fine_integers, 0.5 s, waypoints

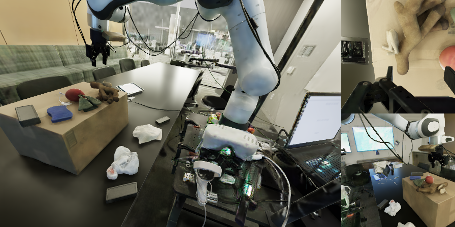R 756 -12 448, 15 0 -99, -4 100 -1, 75. Camera 195 564 627, 17 -84 -52, -95 -29 15
75585,-1173,44802,-640,29855,-46,7521

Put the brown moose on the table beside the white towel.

80839,-3030,37680,-1439,29972,145,7587
